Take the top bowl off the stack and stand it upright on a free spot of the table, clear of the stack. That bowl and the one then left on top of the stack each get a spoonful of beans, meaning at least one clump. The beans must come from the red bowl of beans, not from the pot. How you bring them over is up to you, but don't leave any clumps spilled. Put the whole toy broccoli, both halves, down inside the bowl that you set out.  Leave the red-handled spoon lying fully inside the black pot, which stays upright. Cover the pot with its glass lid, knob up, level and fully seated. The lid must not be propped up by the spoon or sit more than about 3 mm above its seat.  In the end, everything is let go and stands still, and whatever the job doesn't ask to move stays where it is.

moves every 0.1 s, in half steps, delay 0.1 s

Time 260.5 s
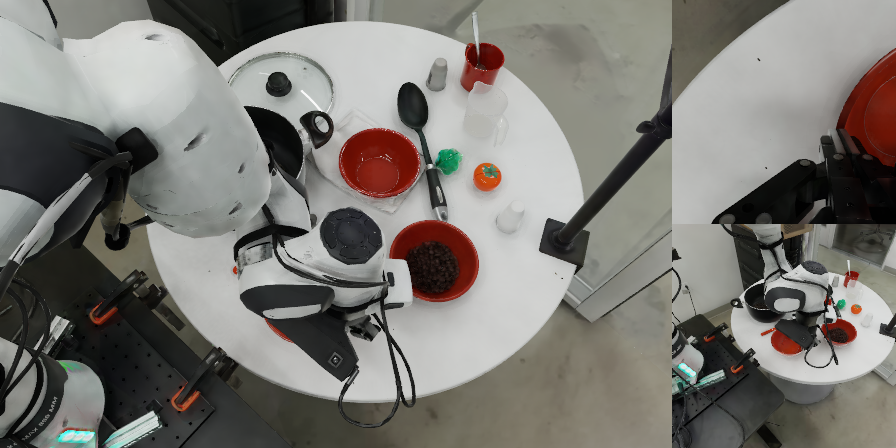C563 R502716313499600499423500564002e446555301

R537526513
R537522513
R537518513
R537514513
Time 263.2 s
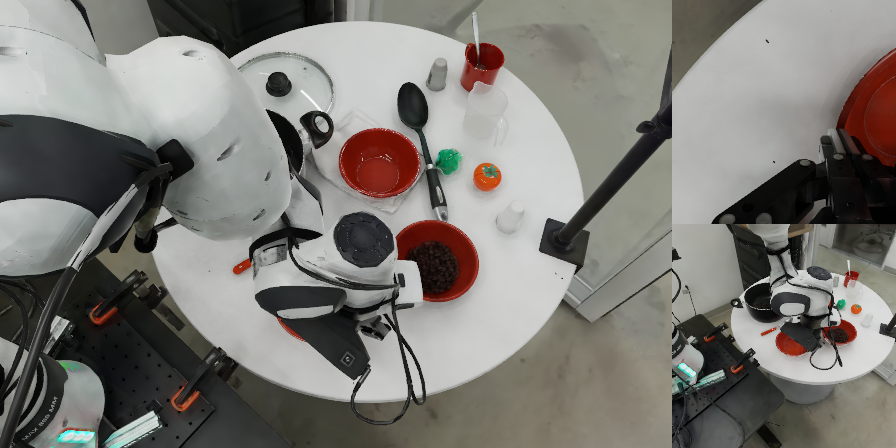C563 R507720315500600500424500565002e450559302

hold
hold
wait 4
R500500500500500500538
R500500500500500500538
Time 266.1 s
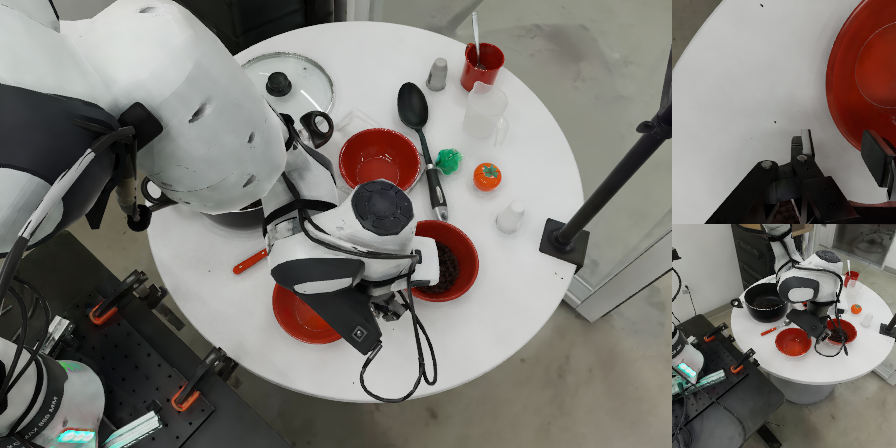C563 R513711323500600501428499569041e446556304

R580508561496508499500
R584516562494508499500
R582520562494508501500
R584522564494508501500
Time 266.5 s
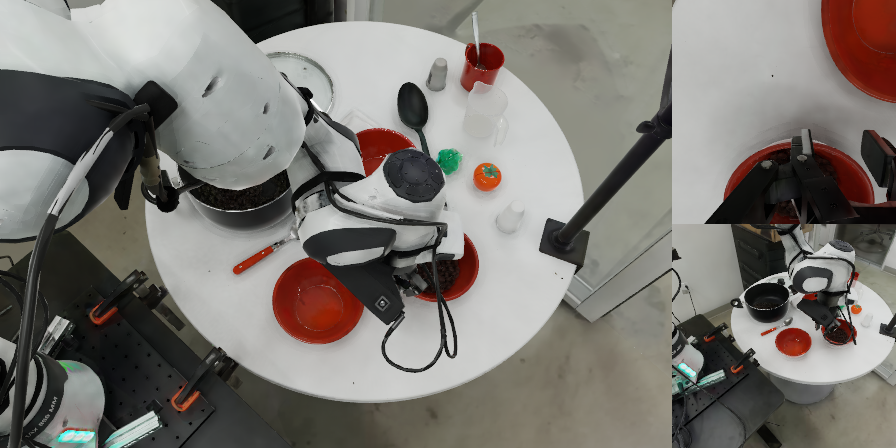C563 R522709332500600503431498572041e447559307

R588522565494508501500
R587522560494508499500
R581522556494508499500
R570522546494506499500
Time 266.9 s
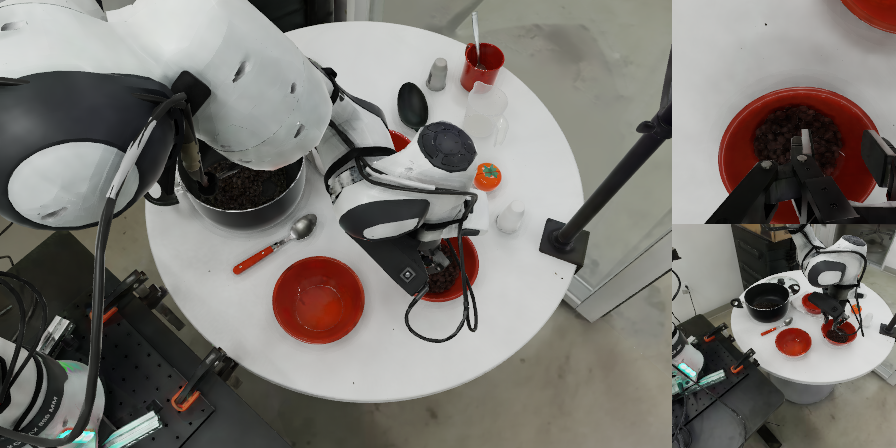C563 R532709342500600503434498575041e451565311

R561520539492504499500
R552520531492504499500
R545518524492504499500
R536518517494502499500
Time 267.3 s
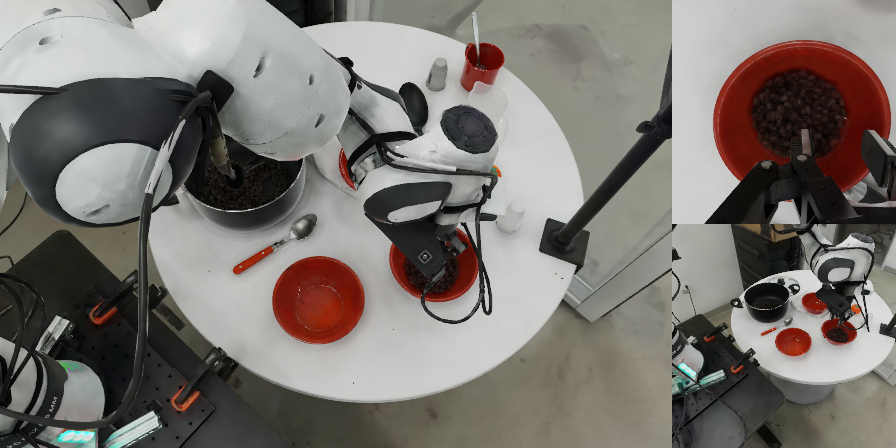C563 R538709348500600503436498577041e454570314

R531516512494502499500
R529516510494502499500
R529514510494502499500
R529514512494502499500
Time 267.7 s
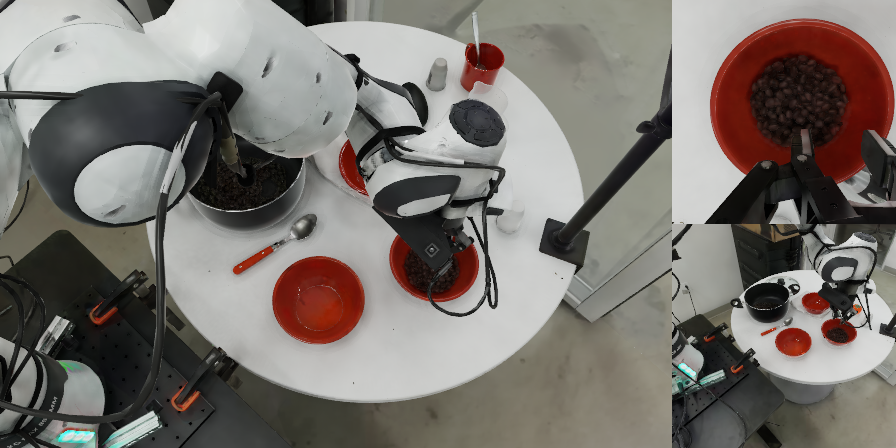C563 R541710350500600503437498578041e455572315

R529514512492502499500
R525514509492500499500
R521516507492500499500
R518516502492500499500
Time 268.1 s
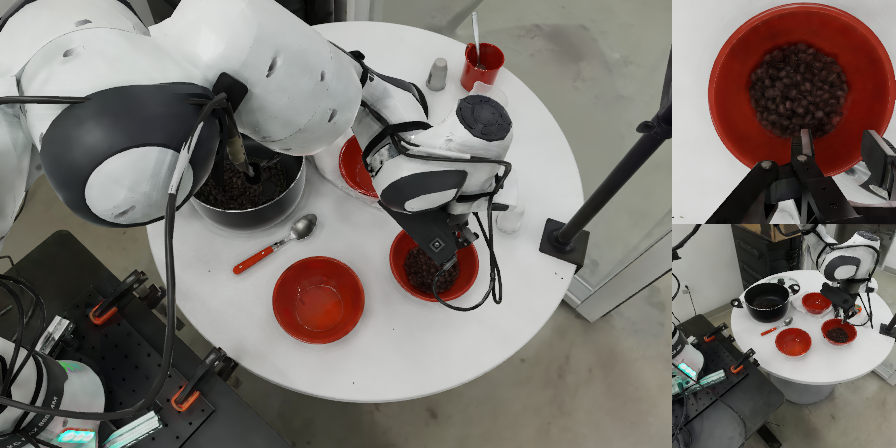C563 R543710352500600503438498578041e455574316

R514514500492500499500
R512514498492500499500
R512512498494500499500
R510512499
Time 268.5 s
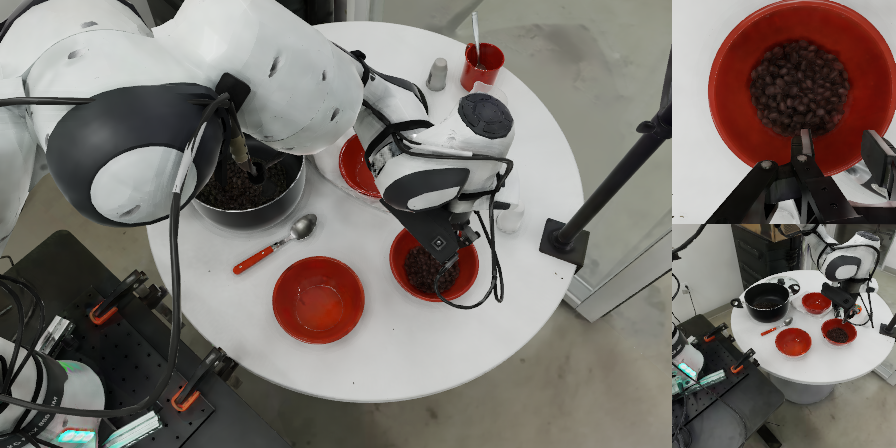C563 R544710352500600502438498578041e456575317

R508510499
R506506499
hold
hold
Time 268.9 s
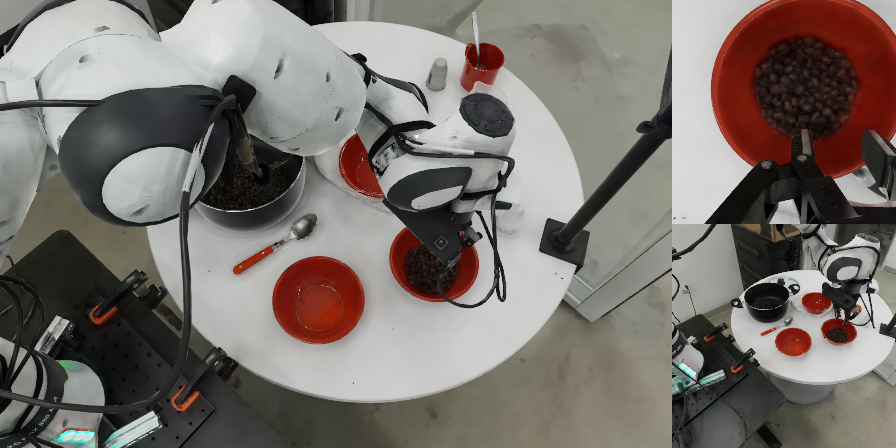C563 R545712352500600500438500578041e457577318

R498496500
R496496499
R496498499
R496498499
R496498499
R496498499
R496498499
R496498499
R496498499
R496498499
R496498499
R496498499
R496498499
R496498499
R496498499
R488512482498500500470
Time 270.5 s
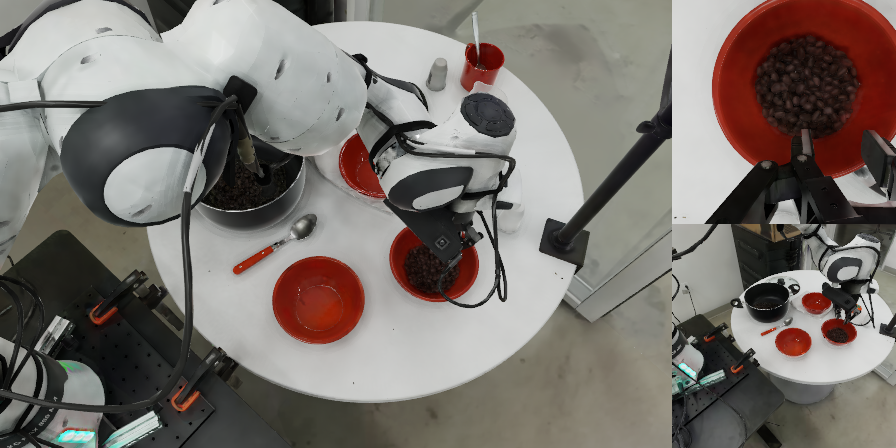C563 R546712352500600500438500578041e457577318

R483528465498500500470
R477546448498500498472
R480556441499498494483
R486556442499498492493
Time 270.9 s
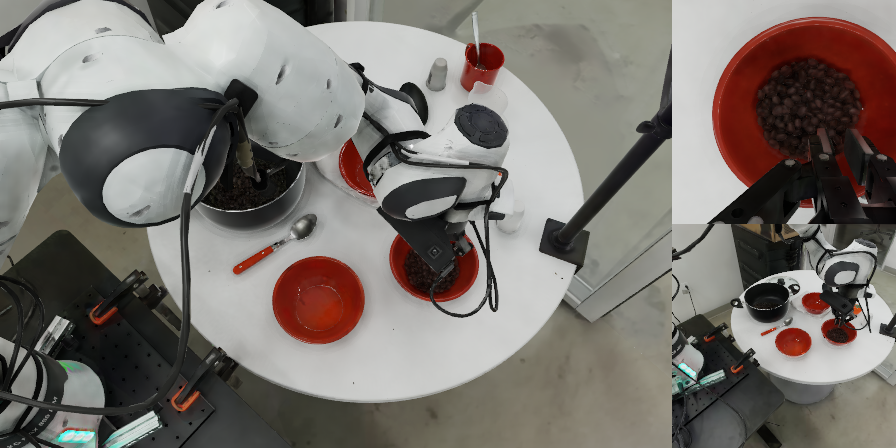C563 R542716348498600498439500579014e457577317

R496542459501496494500
R503540476501496494500
R510540487503496494500
R513544494503496492500
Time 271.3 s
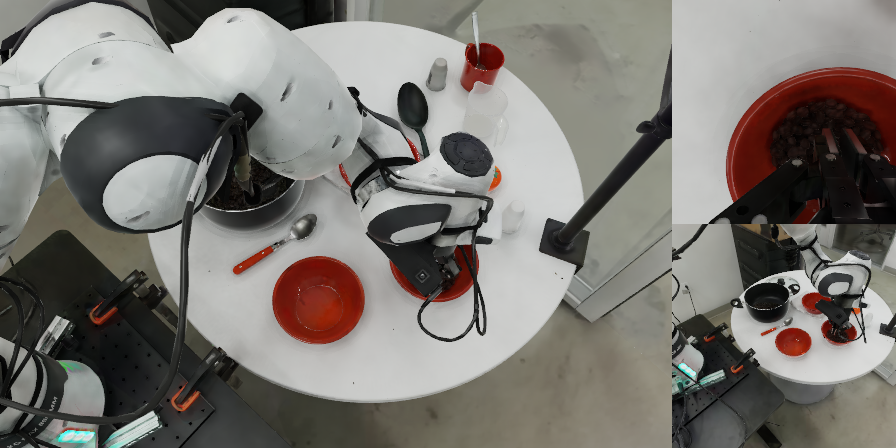C563 R538721341498600497439502579010e458577316

R515542496503496492500
R516542498503496492500
R518538502505498495500
R520536505505498495500
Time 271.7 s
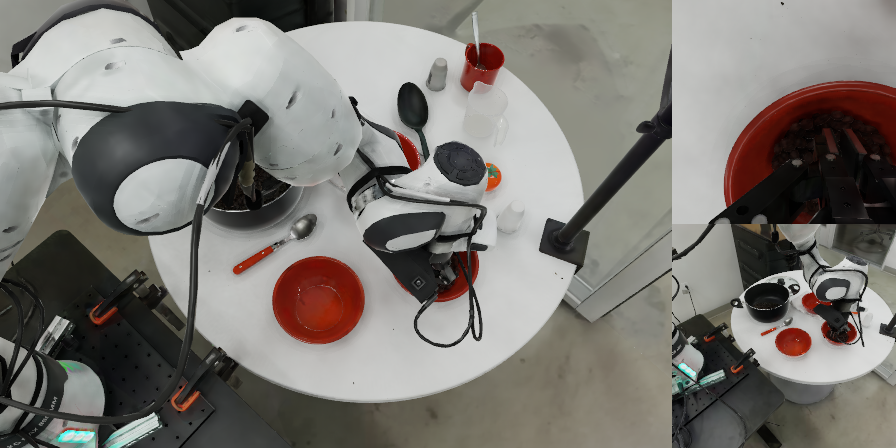C563 R538725340499600496438502579010e458579317

R522532505505498495500
R524532505505498495500
R525534507505498495500
R527530508505498493500
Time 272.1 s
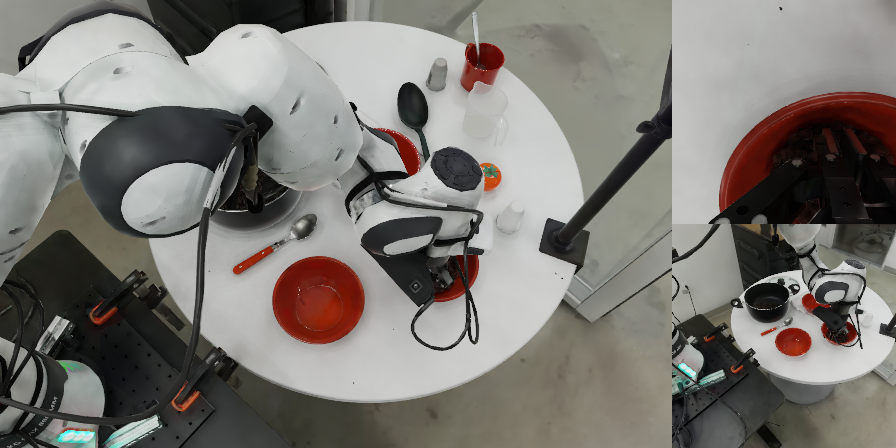C563 R537728339499600496439502579010e459580317

R527528510505498493500
R527524510505498493500
R527520510505498495500
R527518510505498495500
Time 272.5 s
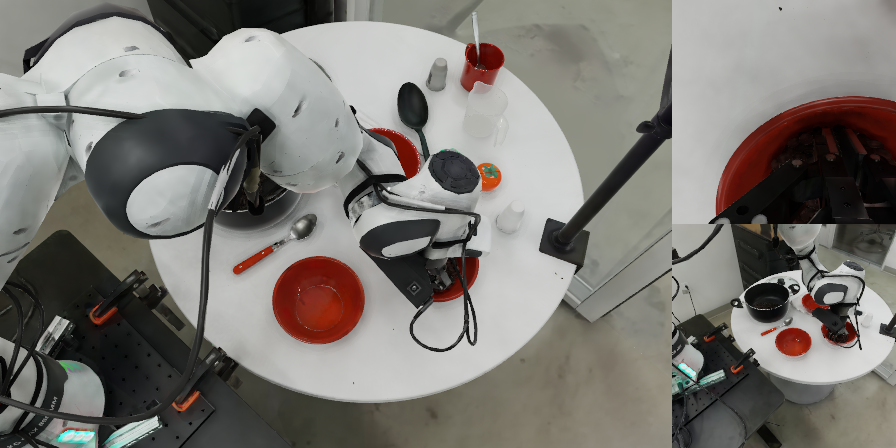C563 R537729339499600496438503579010e459581317

R527518508505498495500
R523518507505498495500
R516514504
R510508503
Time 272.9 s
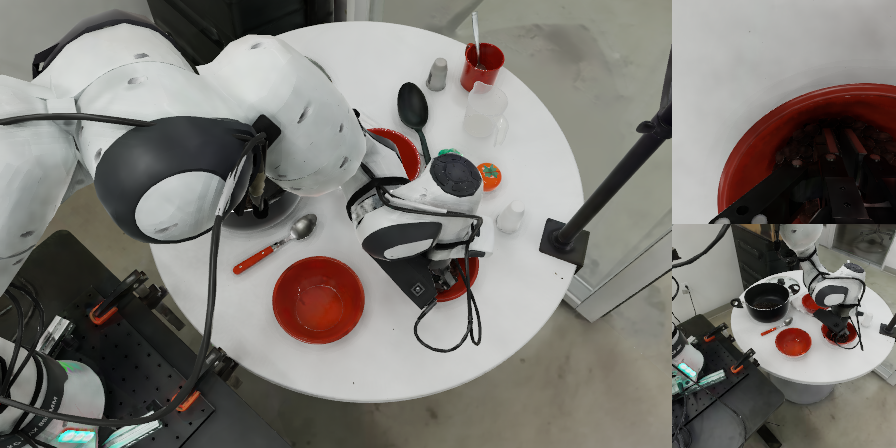C563 R539730340501600497438503578010e460583317

R504502503
hold
hold
R496502501
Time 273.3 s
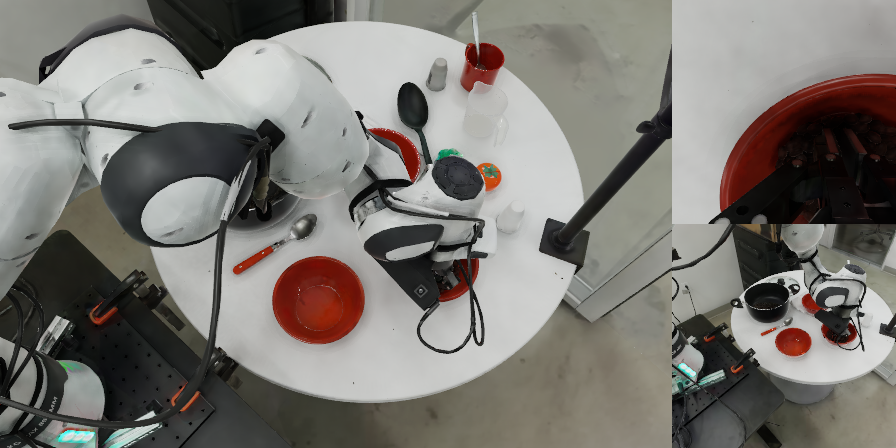C563 R540731340502600498438503578010e461584317

R496502501500500500529
R496500501500500500529
R496502499500500502527
R496500499500500502516
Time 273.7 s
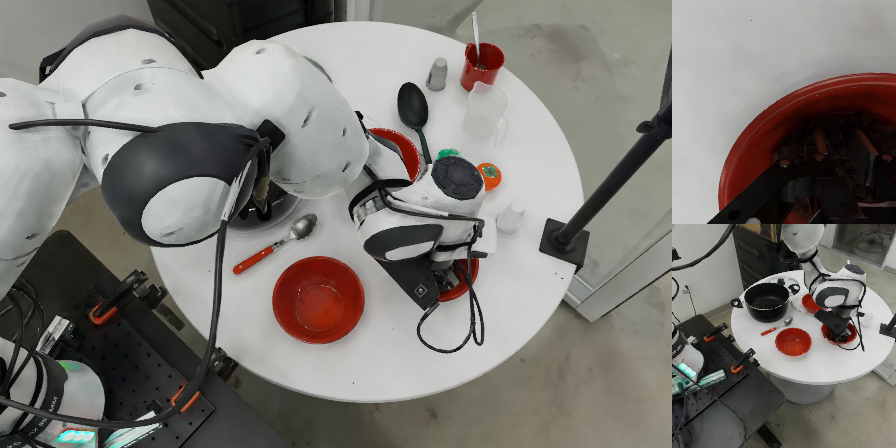C563 R540731341502600499438502578028e461584317

R499498496500500500507
R501498496
R501496496
R501496496
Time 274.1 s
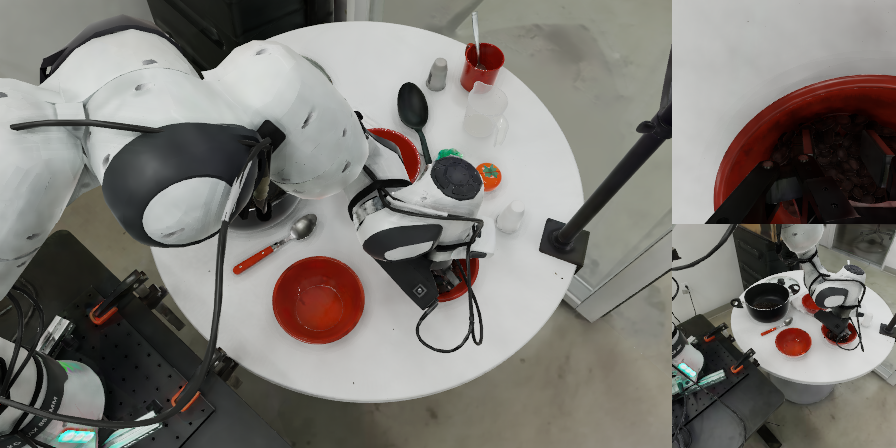C563 R540731341502600499438502578040e461584317

R500496498
R498496498
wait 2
R498498500502500502500
R498500500
R498500500505500505500
R498500500505500507500
R498500502507500507500
R496502501507500509500
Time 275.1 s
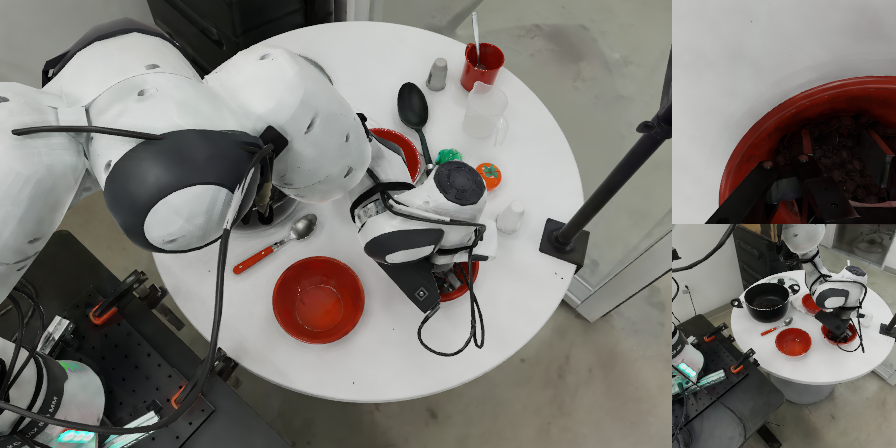C563 R541731340501600500438500578040e462584316

R494502501507500509500
R494502503507500511500
R492502503505500509500
R492502503503500508500
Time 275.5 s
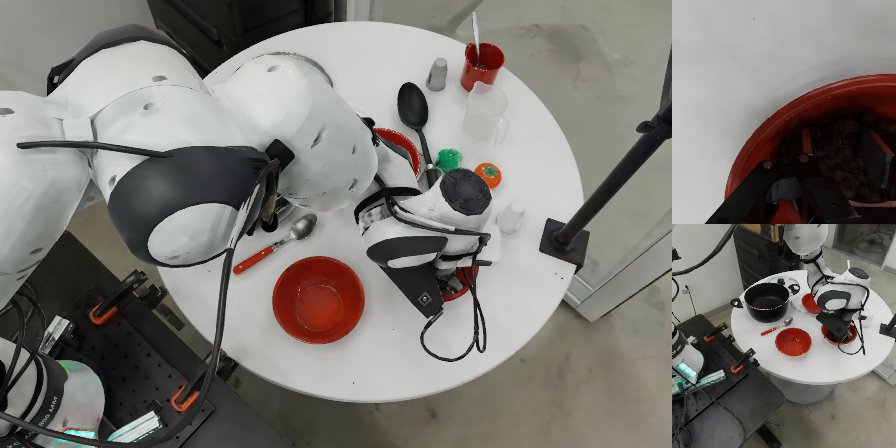C563 R541731340500600504438497578040e463584313

R492502503501500508500
R492502503501500508500
R500500500500500500500
R500500500500500500500
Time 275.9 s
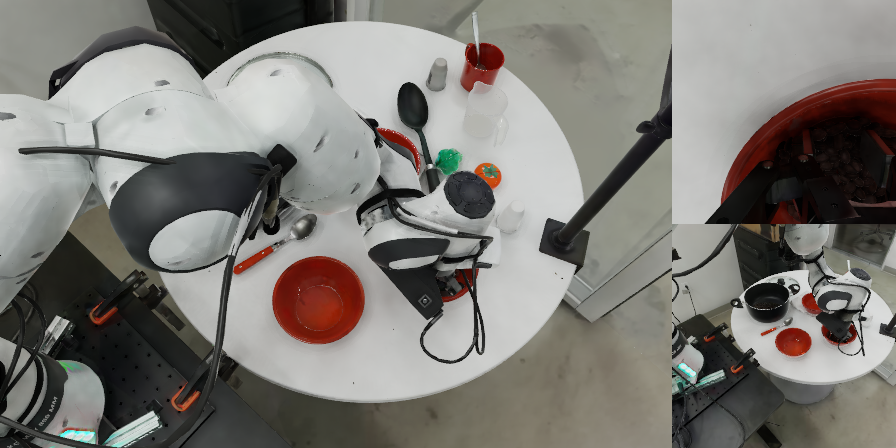C563 R540732340498600505438495578040e464584312

hold
hold
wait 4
R500504500500500500461
R500510500500500500461
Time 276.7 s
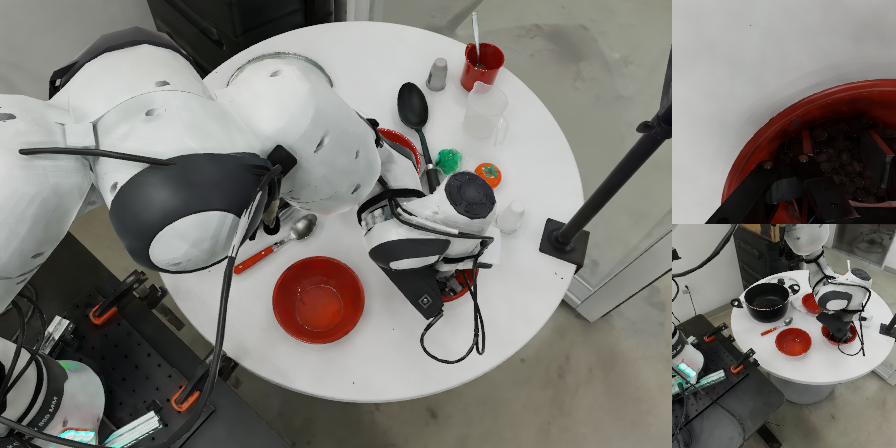C563 R540732340497600505438495578039e464584312

R500510500500500500463
R498510500500500500472
R498510500500500500472
R498510500500500500472
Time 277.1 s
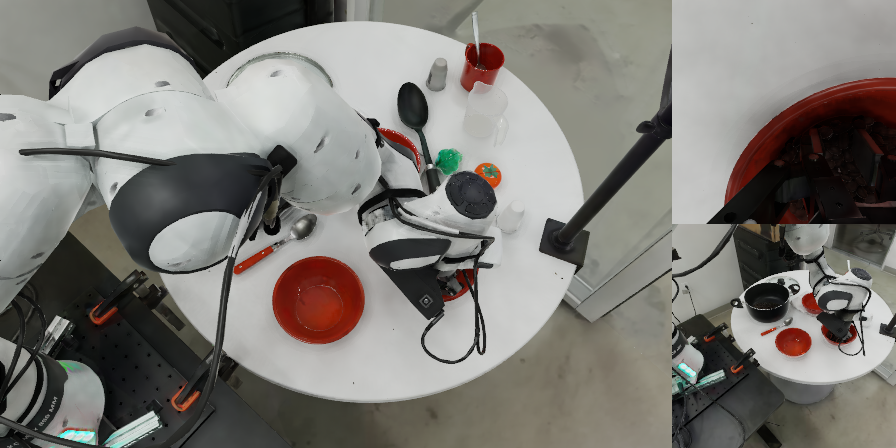C563 R540731340498600505438495578028e463583312

R498510500
R498510500
R498510500
R498510500
R498510500
R498510500
R498510500
R498510500
R498510500
R498510500
R498484500
R498458500
R488416498498492500490
R480374495498482498490
R450372485496476499480
R419384471494474499488
R398406462492474499500
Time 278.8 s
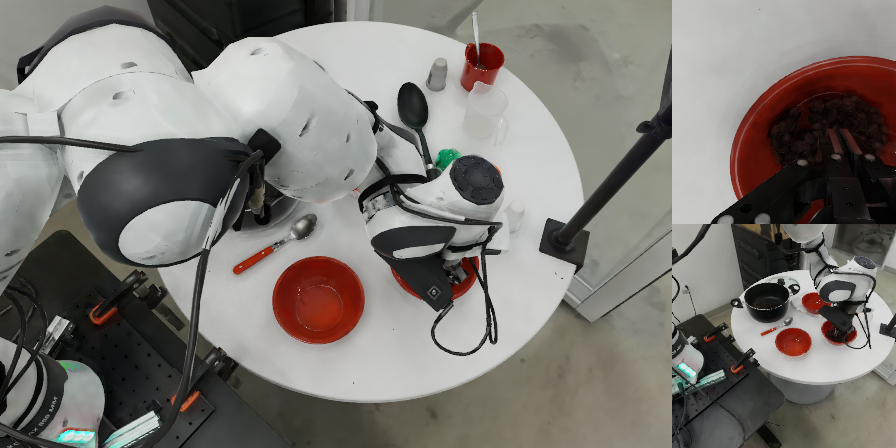C563 R540721341499600506432495573003e461577311

R500500500500500500500
R500500500500500500500
R518510504
R512508502
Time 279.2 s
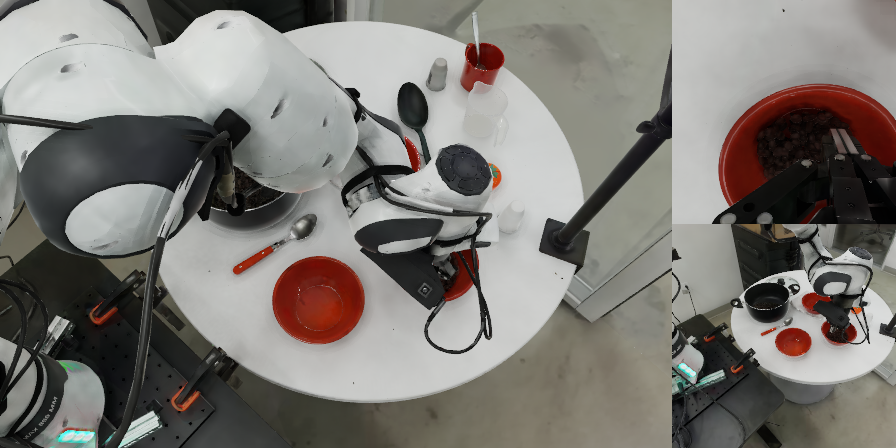C563 R534716340497600505428494569001e457570309

R512498504
R514492504
R514490504
R512490504
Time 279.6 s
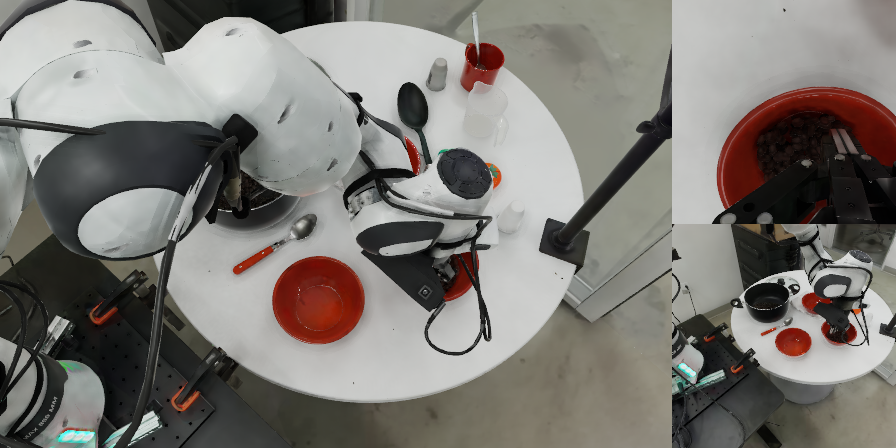C563 R535718340497600505428494570001e458571310

R508492501
R504494501
hold
hold
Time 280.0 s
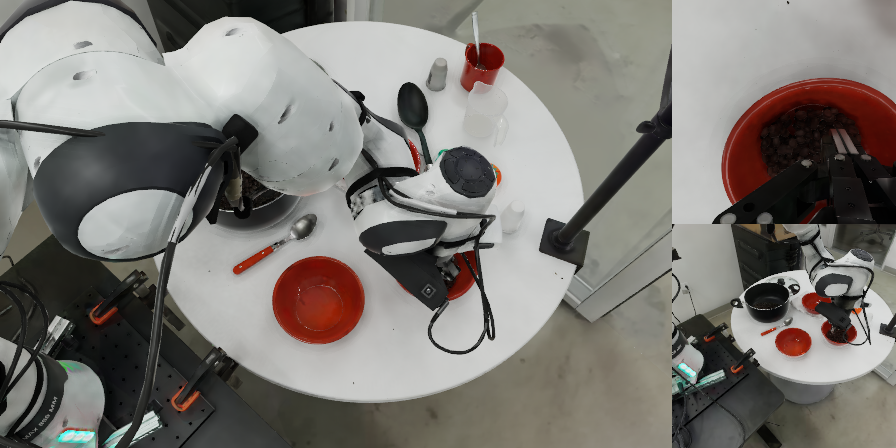C563 R536717340498600506429494570001e458571309

hold
hold
hold
hold
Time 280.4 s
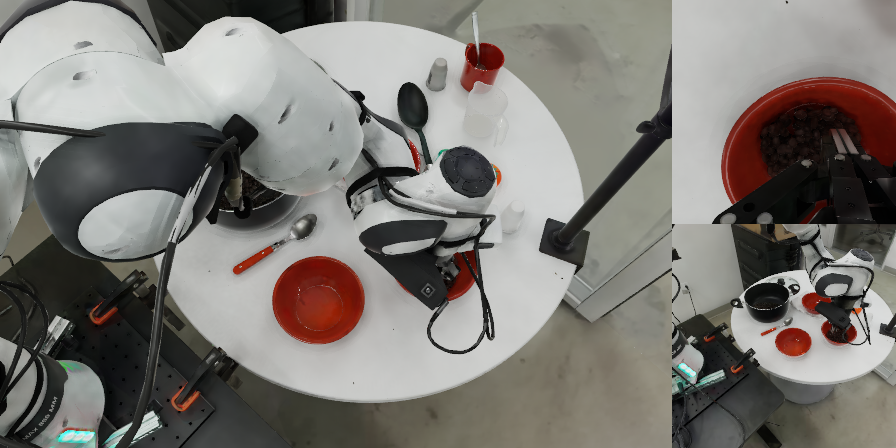C563 R536717340498600506429494570001e458571309

R518498517498504500514
R536498535496508497510
R550500549494512497508
R551508553490510499500
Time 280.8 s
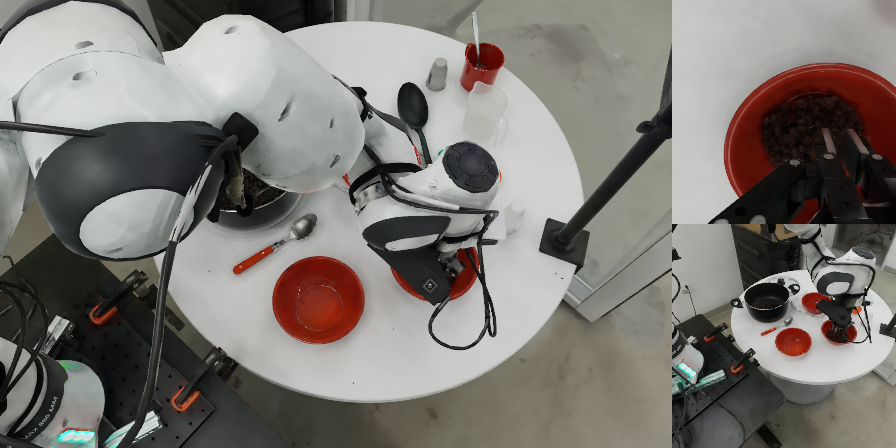C563 R539715343499600507431495573012e458572310

R548516545490508499500
R544520534490506501500
R537520525490506501500
R532518517490504501500
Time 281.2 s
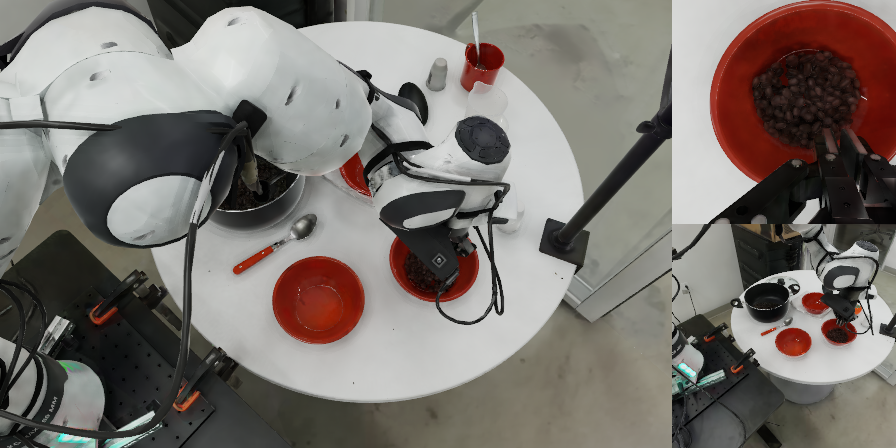C563 R545715351501600505435496576011e459576314

R529514512490504501500
R523514511490502501500
R521512511492502501500
R519512511492500501500
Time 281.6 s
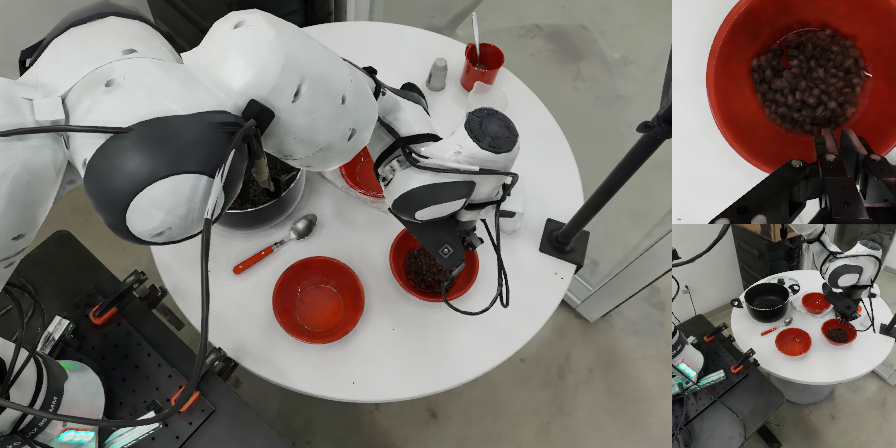C563 R548716353501600504438497578011e460580316

R519512509492500501500
R514510504492500501500
R510510501492500501500
R506510499492498501500
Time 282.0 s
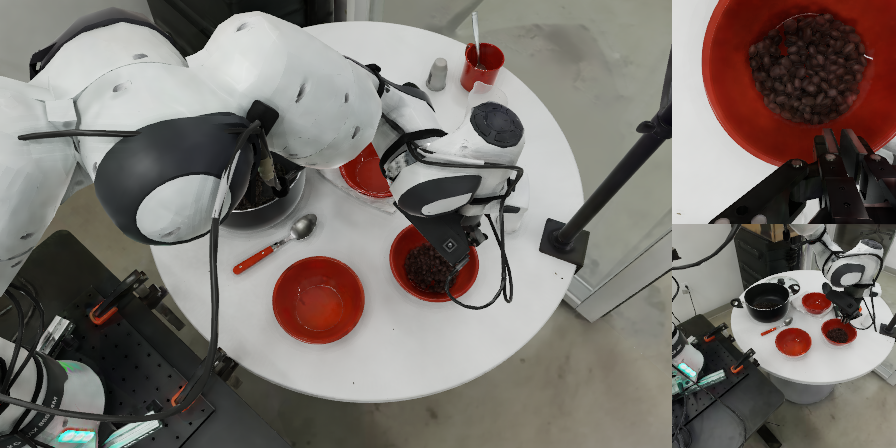C563 R550716355501600504439498579011e460582317

R503510496492498501500
R503510496492498501500
R501508496492498501500
R500508498494498501500
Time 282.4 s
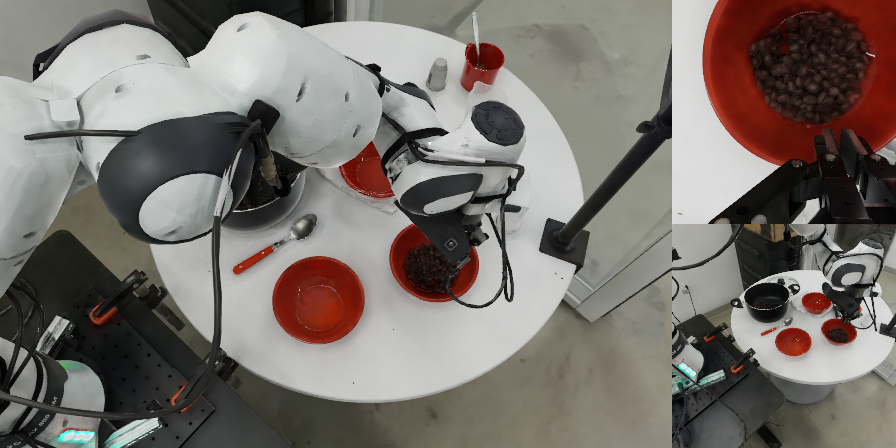C563 R551716355501600503439498579011e460583317

R500506500
hold
hold
hold
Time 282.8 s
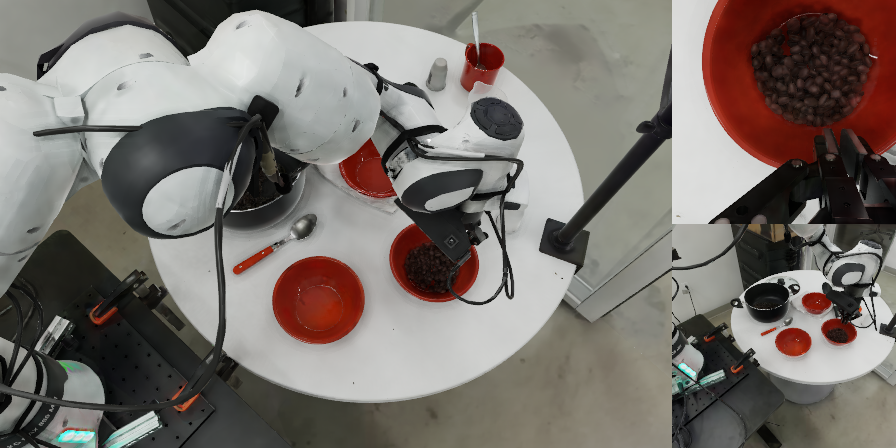C563 R551717355501600500438500579011e460584319

hold
hold
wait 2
R485504480500508500500
R471512462500518500500
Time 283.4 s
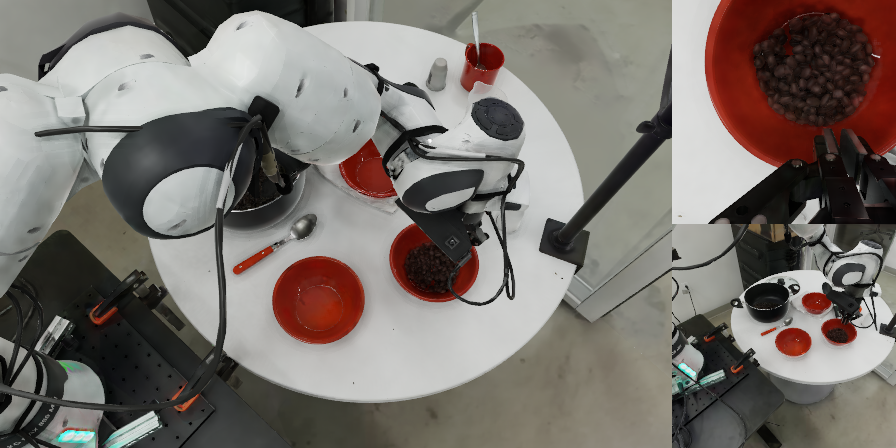C563 R551717355501600500439501579011e460585319

R456522439498526498500
R447524432499530496500
R444520436501528496500
R453506457503522496500
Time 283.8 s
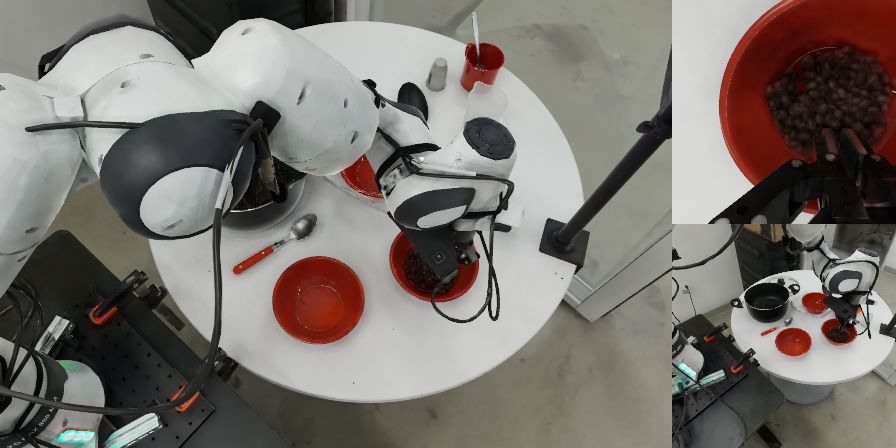C563 R547722347500600497448503585011e460584318

R463506473505516495500
R472508484505512495500
R475514489505510495500
R481510491505508495500
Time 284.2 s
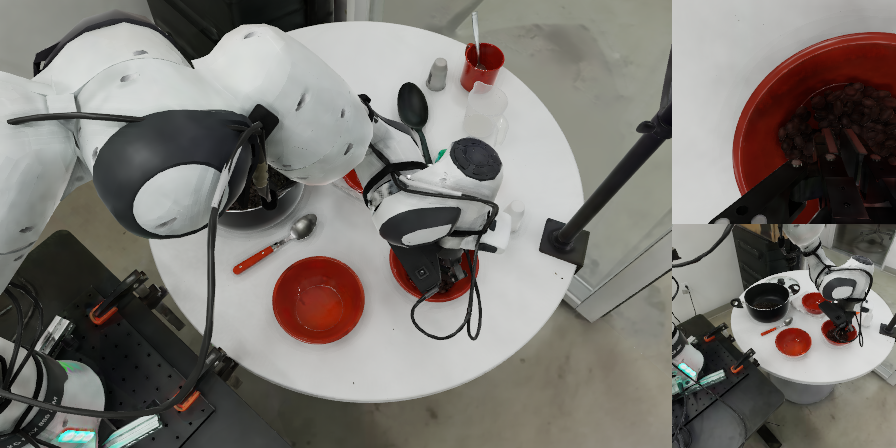C563 R544725342500600496454503589011e460583318

R486512496505506495500
R490514501505504495500
R492516503505504495500
R494518503505504495500
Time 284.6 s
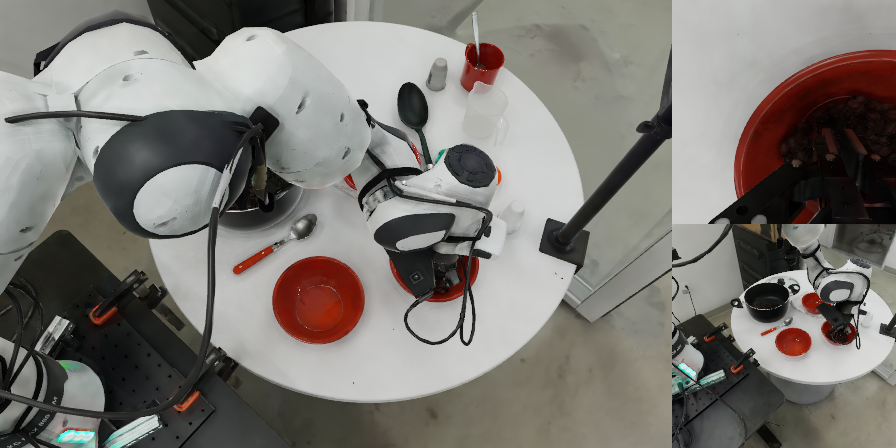C563 R542728341499600496455503589011e460583318

R495520505505502495500
R497522506505502495500
R497518508505502495500
R499514508505502495500
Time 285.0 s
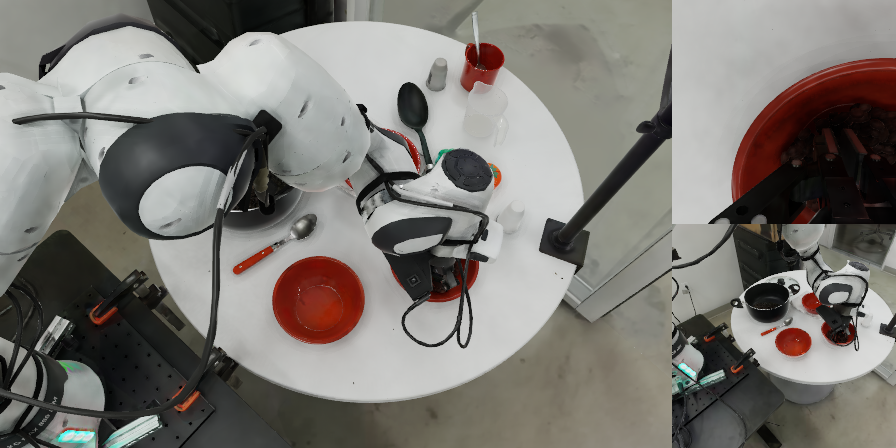C563 R541730340499600496456504590011e460584318

R501508508507502495500
R503504508507502495500
R503504510507504495500
R503504508507502495500
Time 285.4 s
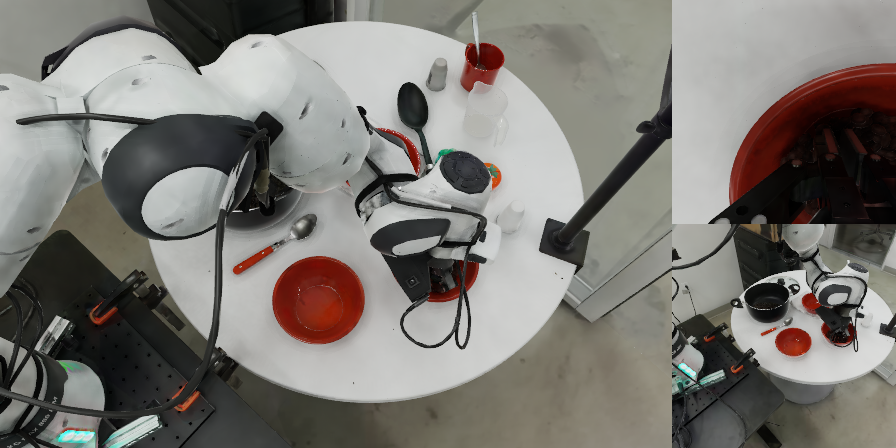C563 R541731340499600496456503590011e461585319

R501504506505502495500
R498504502
R496502499
R494502497
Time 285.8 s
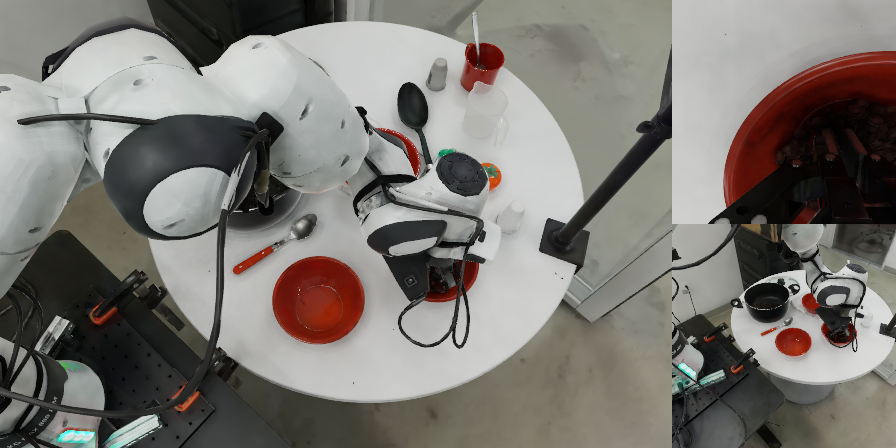C563 R542731341502600498457503590011e461585319

R494502497
R492502497
R492502497500498502529
R492500497500498502529
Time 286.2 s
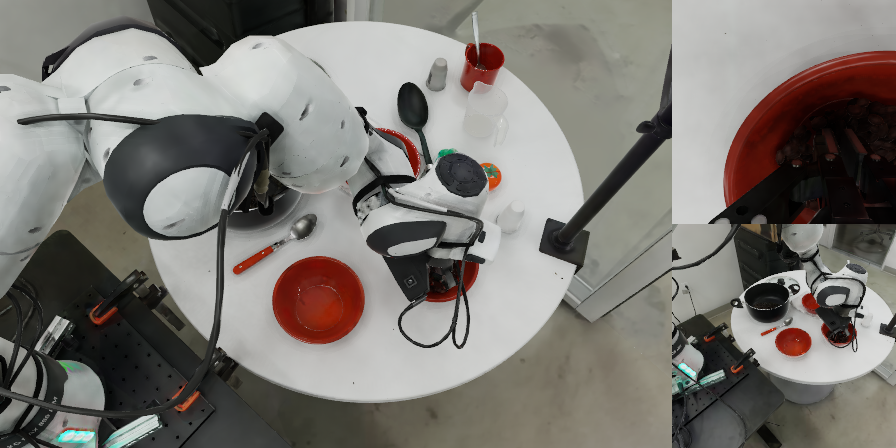C563 R542731341502600498457502590012e461585319

R492500497500498502527
R492500497500498502516
R496498497500500500506
R500496498
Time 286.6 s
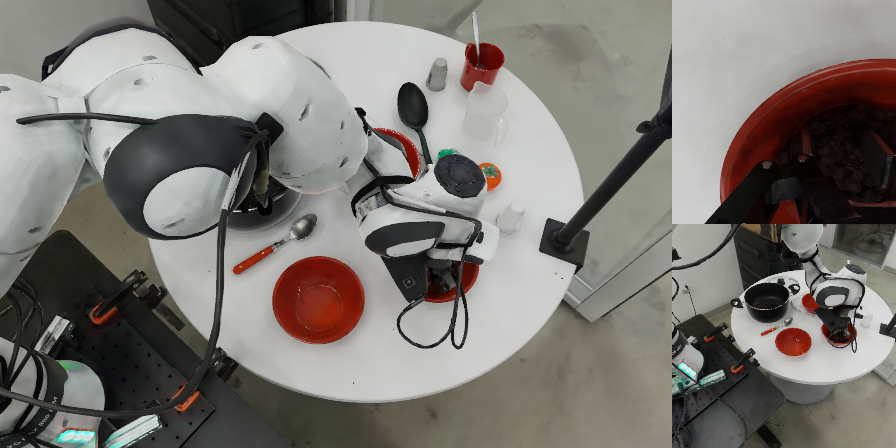C563 R541731341502600498457502590040e460585319

R500496498
R500496498
R500496498
R500496498
R500496498
R500496498
R500492500502500502500
R500494500504500503500
R498494500505500505500
R498496502507500505500
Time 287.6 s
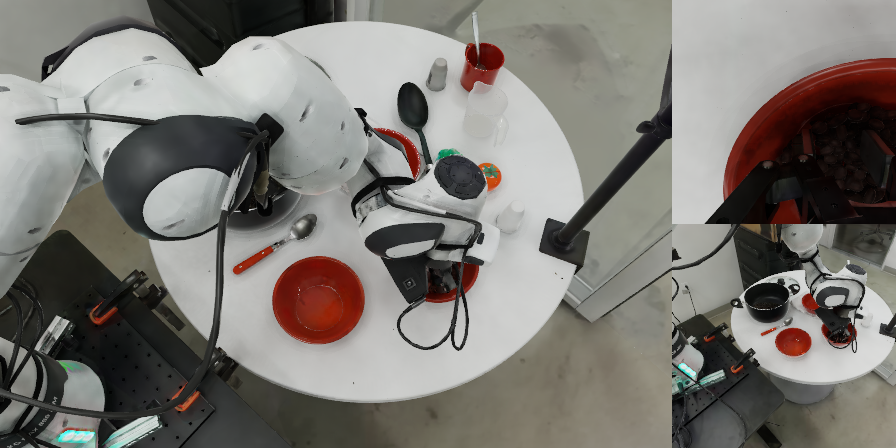C563 R542731341502600499457502590040e461585318

R498498502509500505500
R495500503509498505500
R495500503509498505500
R495502503509498507500
